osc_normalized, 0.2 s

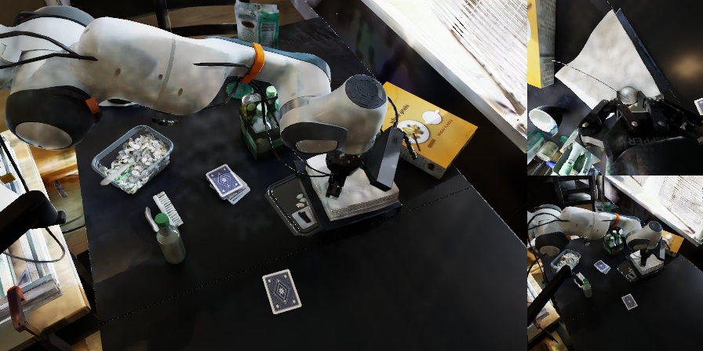R 703 -357 86, 10 14 -98, -78 -60 -17, 44. Camera 265 -736 844, 33 52 -79, 84 -54 -1

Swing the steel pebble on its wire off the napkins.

[-0.001, 0.000, -0.002, 0.002, 0.002, 0.005, 0.93]
